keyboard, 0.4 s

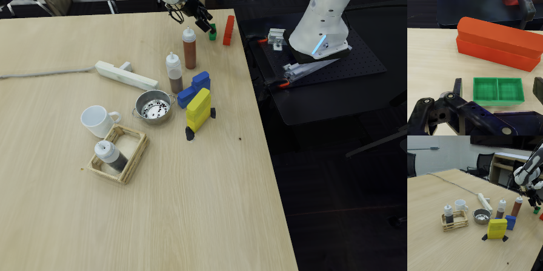R 45 570 823, 71 70 10, 13 1 -99, 87. Camera 621, 1 89 45, 100 -1 0

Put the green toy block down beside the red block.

> d1 f6
